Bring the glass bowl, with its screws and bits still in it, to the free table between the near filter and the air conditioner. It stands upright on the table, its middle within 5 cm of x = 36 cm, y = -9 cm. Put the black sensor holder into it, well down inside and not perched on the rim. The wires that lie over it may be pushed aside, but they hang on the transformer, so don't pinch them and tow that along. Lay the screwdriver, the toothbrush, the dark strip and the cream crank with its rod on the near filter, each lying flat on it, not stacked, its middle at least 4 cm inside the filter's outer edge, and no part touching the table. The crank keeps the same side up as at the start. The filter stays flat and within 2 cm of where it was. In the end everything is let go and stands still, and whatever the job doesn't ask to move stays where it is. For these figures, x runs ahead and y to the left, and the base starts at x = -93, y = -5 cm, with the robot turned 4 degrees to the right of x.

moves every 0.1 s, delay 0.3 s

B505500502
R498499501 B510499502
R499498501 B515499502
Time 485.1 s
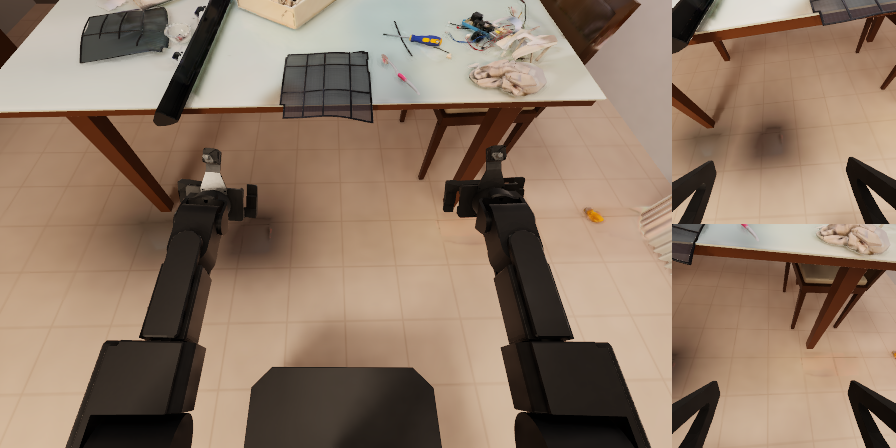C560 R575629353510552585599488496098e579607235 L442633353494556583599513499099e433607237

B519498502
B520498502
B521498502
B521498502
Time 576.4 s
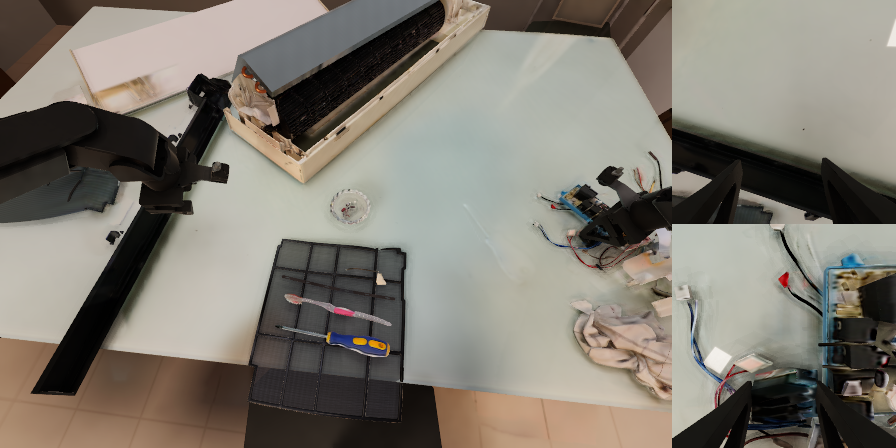C560 R637641329485596524584500554047e637539266 L431620331499598522506522403060e384543270

R454464522503497503500
R456459519502497501500
R461462516502498501500
R460467517503498502500
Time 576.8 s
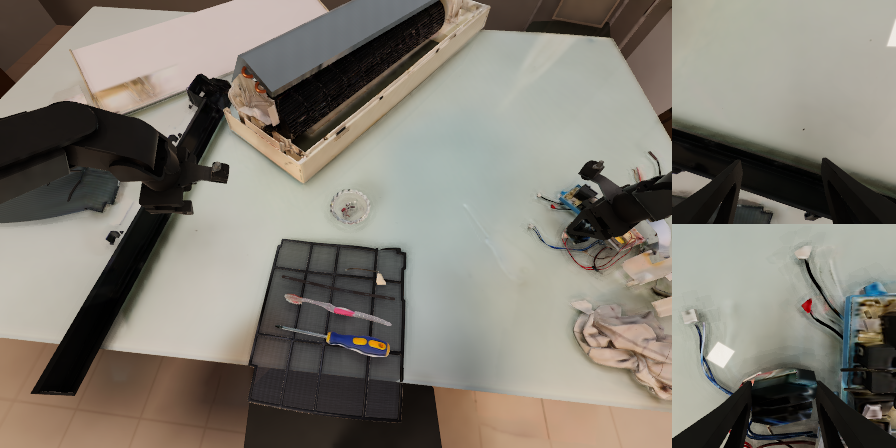C560 R626638331486597520584501555047e637538267 L431620331499598522506522403060e384543270

R460474515502498501500
R459476515e498501504
R456479516502498501500e495505507
R451485515502497502500
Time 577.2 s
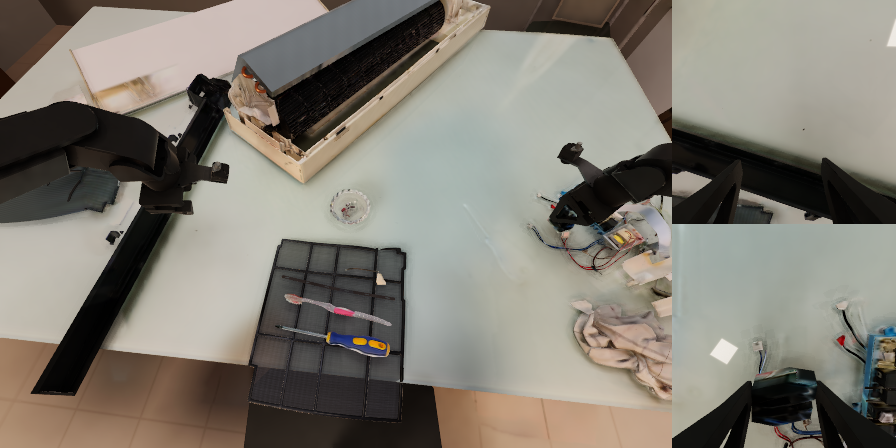C560 R614630332489598517583500555047e637535266 L431620331499598522506522403060e384543270

R451494510500496501500
R455494508
R457494509500498500500
R457493509
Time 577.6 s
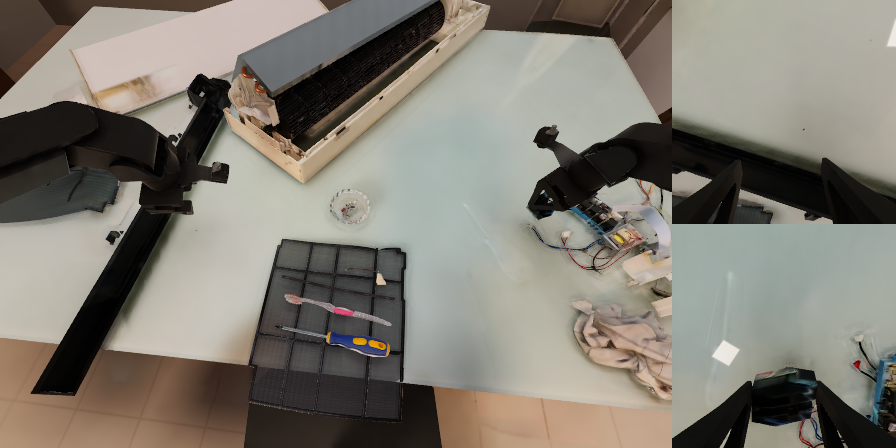C560 R599625336489598517583500556047e636537269 L431620331499598522506522403060e384543270

R456493511500497500500
R457492510500497500500
R457493510500498500500e483513517
R458493509e482513517
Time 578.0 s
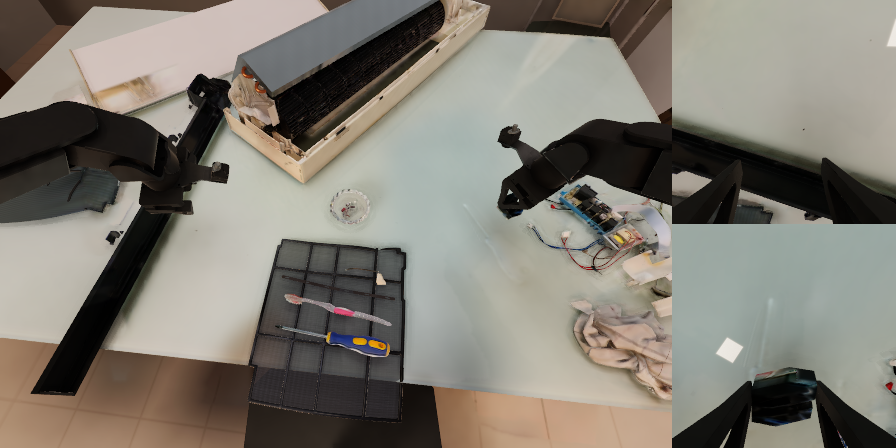C560 R584626336491599513583500556047e631541275 L431620331499598522506522403060e384543270

R455491511501498501500
R457496505
R457495508500498500500
R459494508499498500500
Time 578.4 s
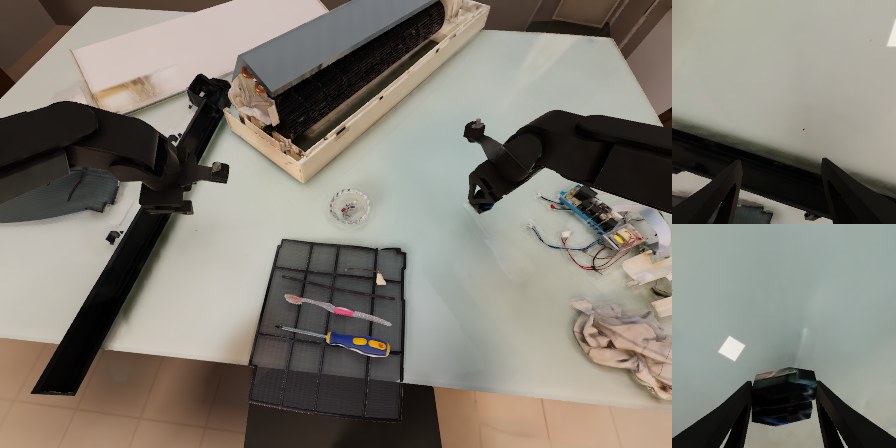C560 R570625338493599511582500557047e624546282 L431620331499598522506522403060e384543270

R460494509499497499500
R461495509
R462494511501499499500
R463492513500499498500
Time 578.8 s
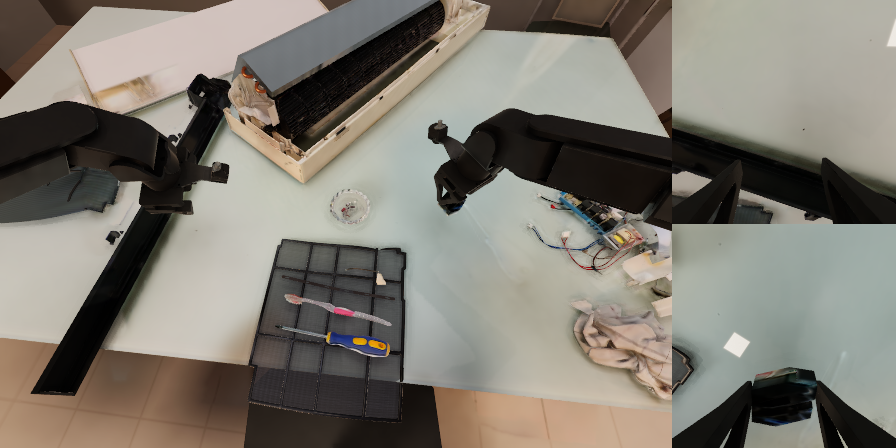C560 R554626337492599507581502559047e615550288 L431620331499598522506522403060e384543270

R464491515
R463489517502499498500
R464491515501499498500
R464493515501499498500
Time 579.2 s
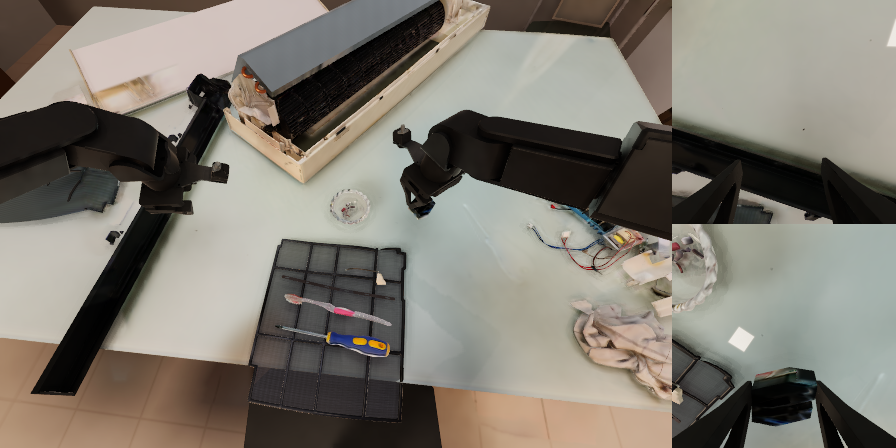C560 R539627337494600504580503560047e604554295 L431620331499598522506522403060e384543270

R464495515501500498500
R466496515501500498500
R479494515e475487515
R484495514e478485514
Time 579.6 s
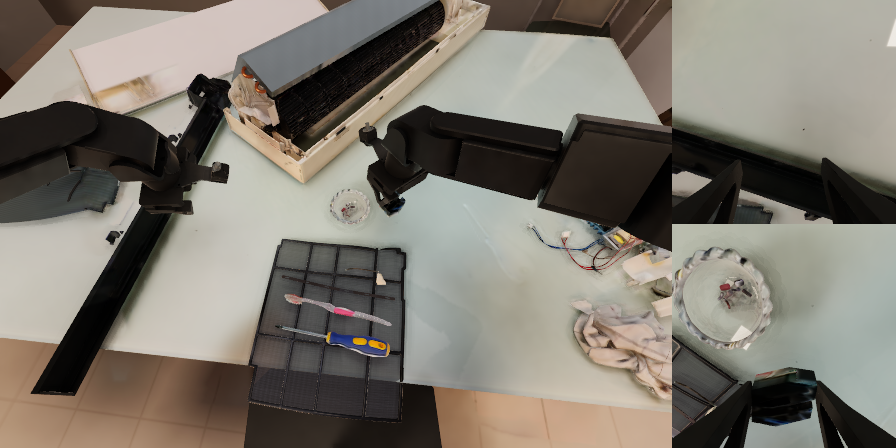C560 R524628338496600501579503561047e592555301 L431620331499598522506522403060e384543270

R488494516502500497500
R482496514
R482495511
R487495510501500499500
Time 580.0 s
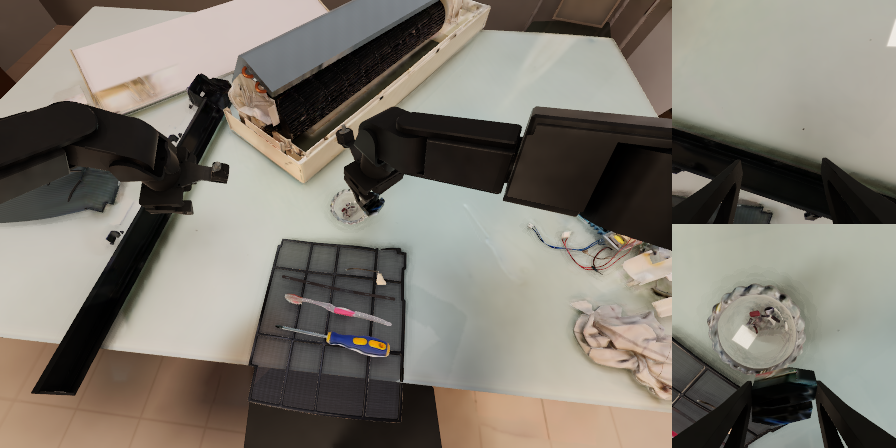C560 R517629340498600501579501561047e583555304 L431620331499598522506522403060e384543270

R493496510
R492496510e486487508
R491495509e486486509
R493493513502500498500
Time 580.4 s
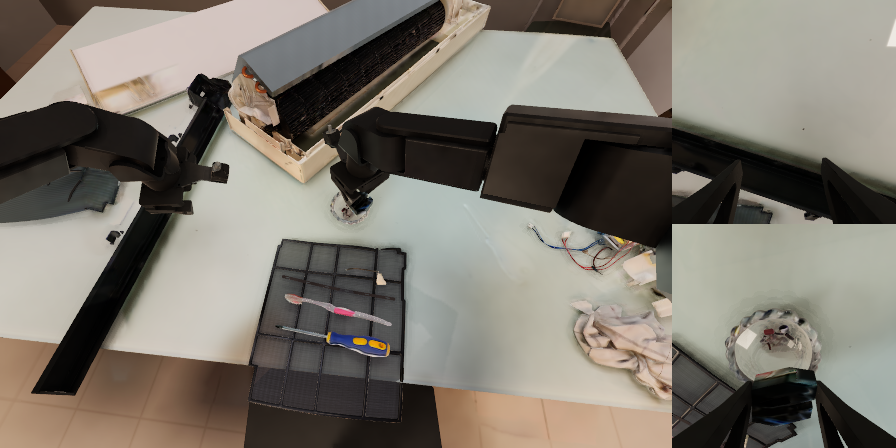C560 R512631340498600500579501561047e577555306 L431620331499598522506522403060e384543270

R492491514
R492492512
R495492510
R497492510
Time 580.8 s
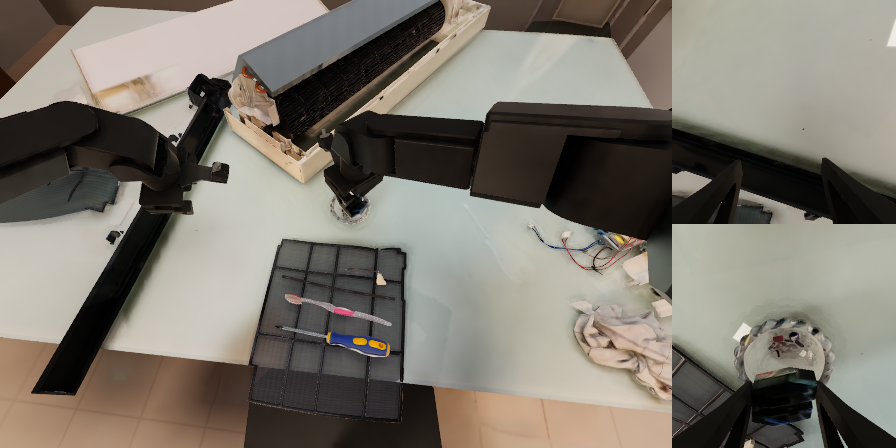C560 R509632340498600499579502561047e573554307 L431620331499598522506522403060e384543270

R499492510
R499491509
R498491509
R498491509
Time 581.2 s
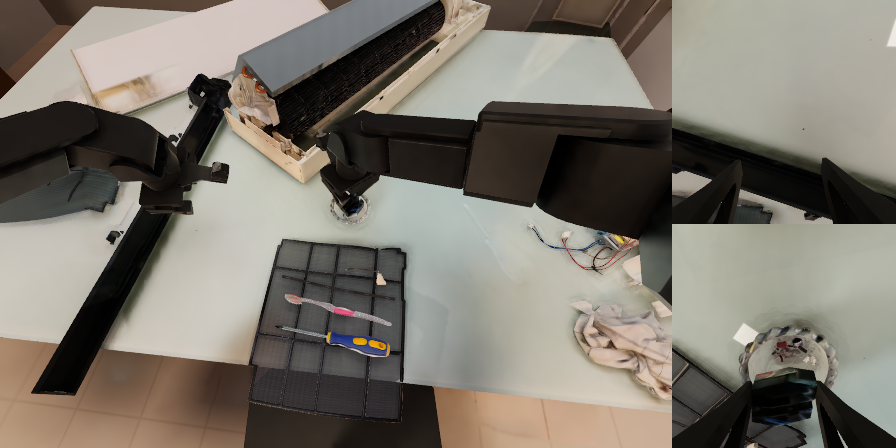C560 R508633340499600499579502561047e572554307 L431620331499598522506522403060e384543270

R498492509
R499495505
R500498502
hold
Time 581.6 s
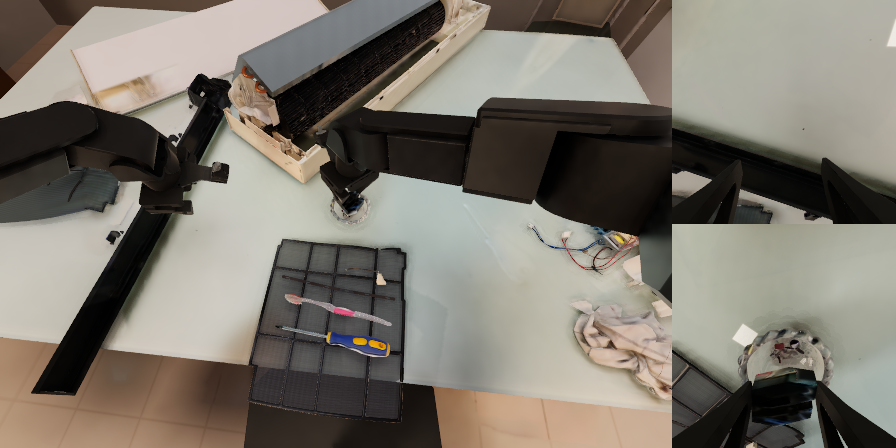C560 R507631342499600500579501561047e571553308 L431620331499598522506522403060e384543270

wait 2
R500506501
R500511502
R500512500
R501513497
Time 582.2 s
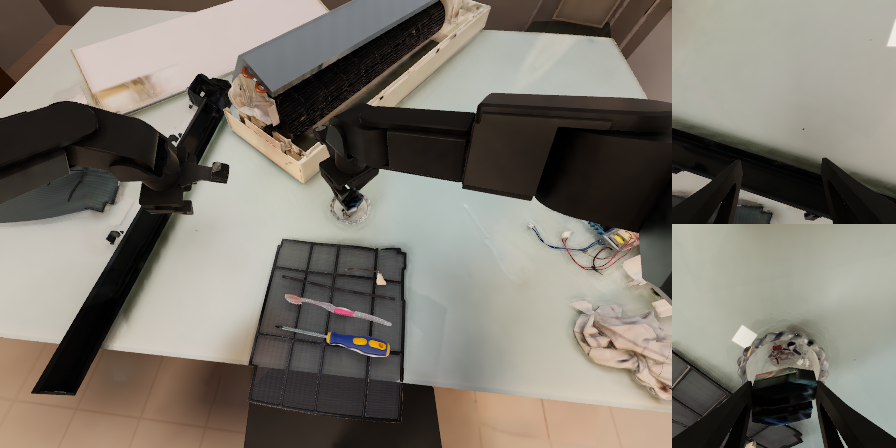C560 R507631343499600501579501561047e571552308 L431620331499598522506522403060e384543270

R501513496
R501512496
R501513494
R500515492
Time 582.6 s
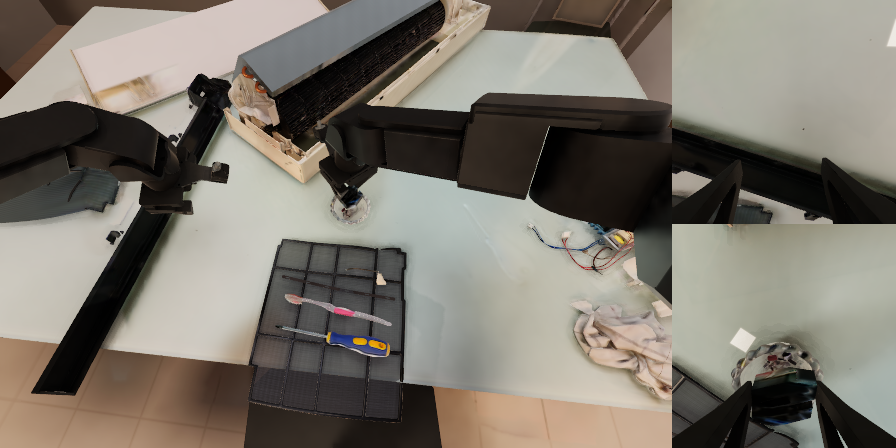C560 R507632345499600502579500561047e569553308 L431620331499598522506522403060e384543270

R500516491
R500517490e495507498
R501515491
R502510492
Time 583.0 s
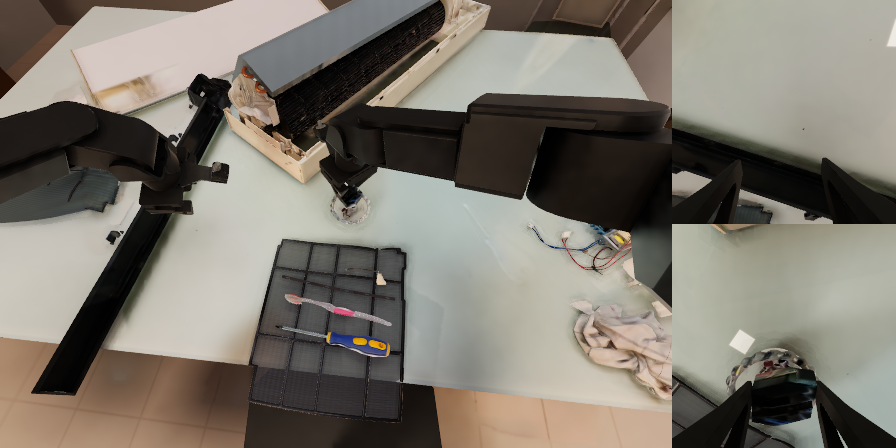C560 R507634346498600503579500561047e568553308 L431620331499598522506522403060e384543270

R501507494
R501507494
R501507494
R501507494
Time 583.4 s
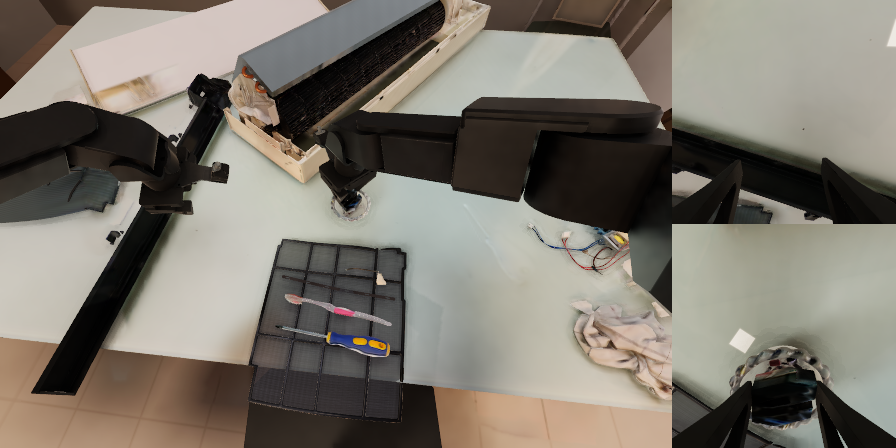C560 R507636345499600502579500561047e567553308 L431620331499598522506522403060e384543270

R501507494
R501506495
R501503497
hold
hold
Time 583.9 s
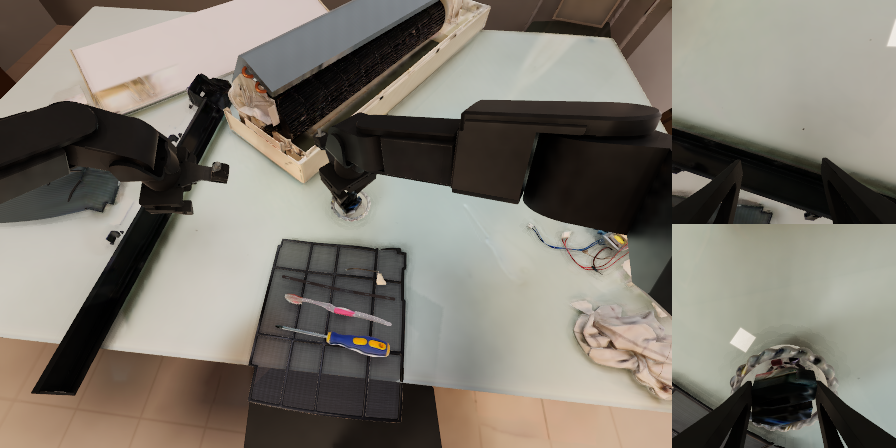C560 R507637344499600501579500561047e567554308 L431620331499598522506522403060e384543270

hold
R500500500500499500514
R499500500500499500509
R500500500500500500505
hold
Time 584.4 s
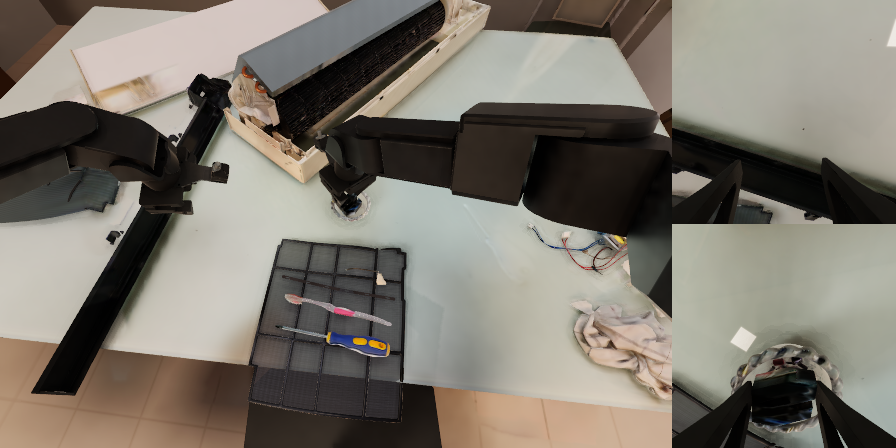C560 R507637344499600501579501561050e567554308 L431620331499598522506522403060e384543270

hold
hold
R501487499
R502475498
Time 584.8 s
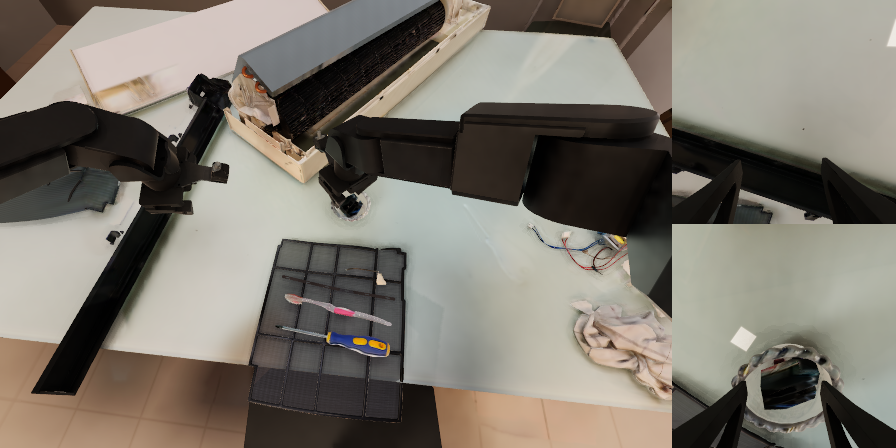C560 R507637344499600501579501562055e568554308 L431620331499598522506522403060e384543270

R510461494501499501510
R519451492502499501510
R519452495503499502511
R512461496502498503507
R501477497501498502505
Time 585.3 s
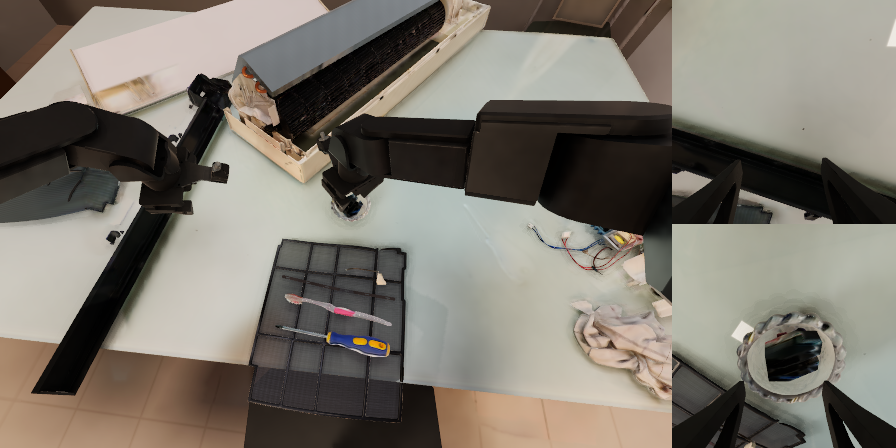C560 R512630338502600498580500561063e574552308 L431620331499598522506522403060e384543270

R496485502e502488503
R497489506e500489503
R499489507
R499491505
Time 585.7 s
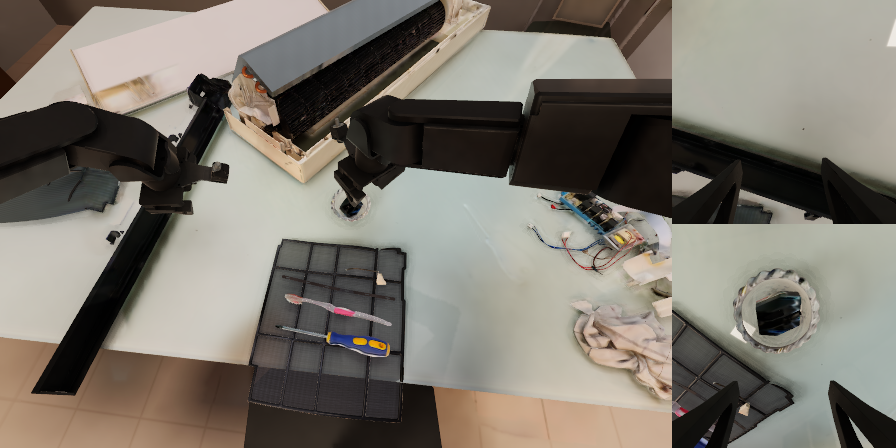C560 R516622336500600498579502561068e582547308 L431620331499598522506522403060e384543270

R499492504
R499493504
R499496502
hold
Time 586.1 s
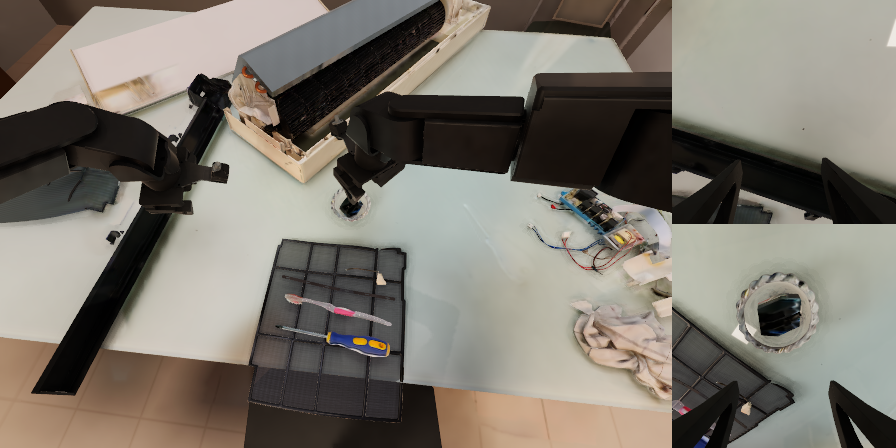C560 R515621337500600499579501561068e582545308 L431620331499598522506522403060e384543270

hold
hold
hold
hold
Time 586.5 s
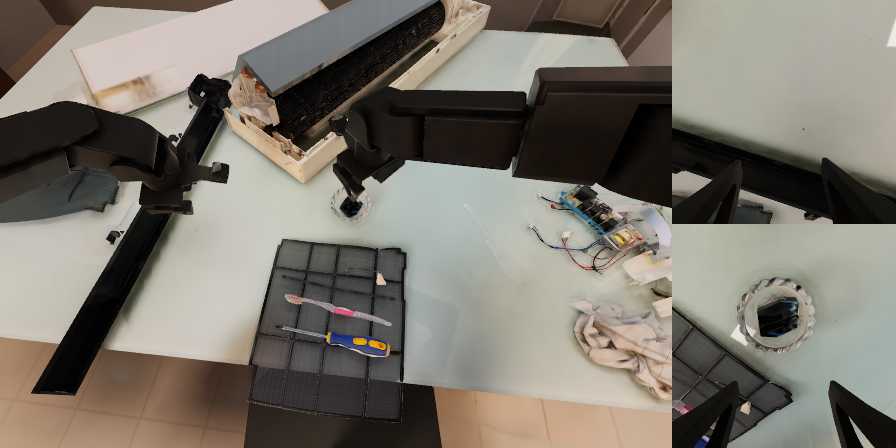C560 R515620337499600500579500561068e582545308 L431620331499598522506522403060e384543270

hold
hold
hold
hold
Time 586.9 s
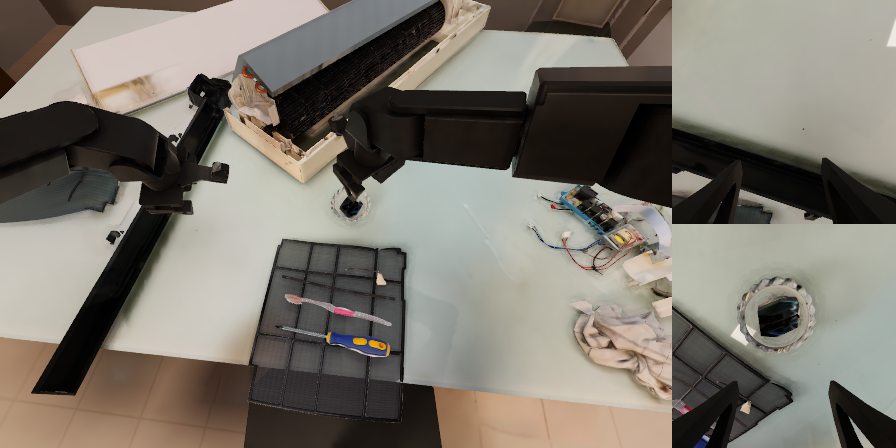C560 R515620337499600500579500561068e582545308 L431620331499598522506522403060e384543270

hold
hold
hold
hold
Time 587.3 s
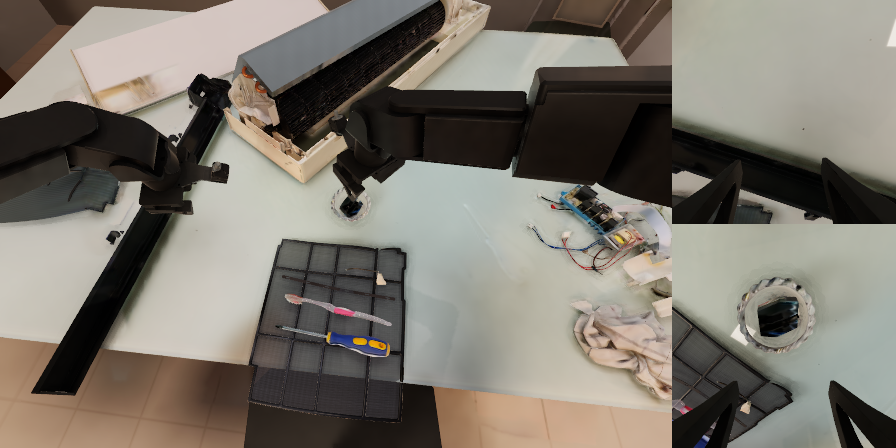C560 R515620337499600500579500561068e582545308 L431620331499598522506522403060e384543270

hold
hold
hold
hold
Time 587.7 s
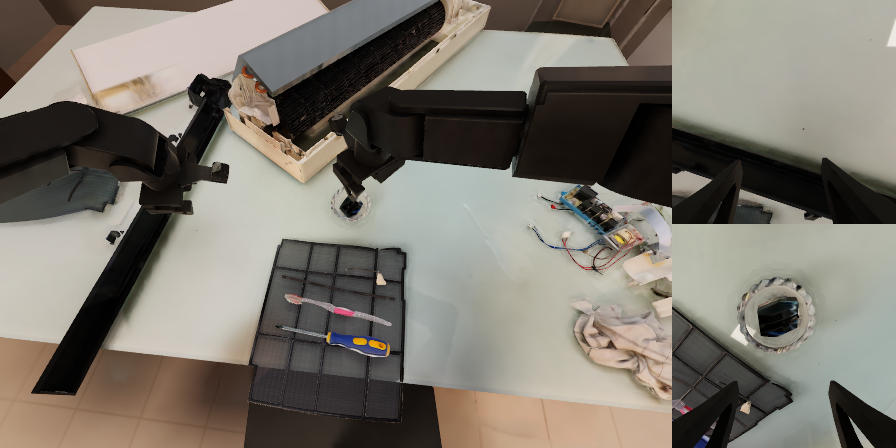C560 R515620337499600500579500561068e582545308 L431620331499598522506522403060e384543270

done
